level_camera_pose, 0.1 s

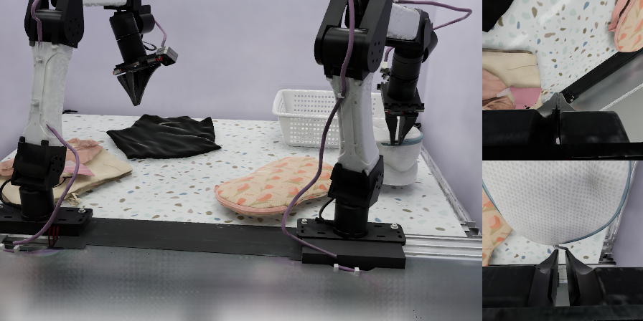R 335 403 1128, 3 94 35, 100 -1 -7, 13. L -239 359 1265, 31 94 -17, 77 -35 -54, 0. Camera 547, 0 37 93, 100 -1 0
R584601532503594535600499493013 L440590566531594483577465446000

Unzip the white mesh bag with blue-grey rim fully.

R581593531504594534600499491000
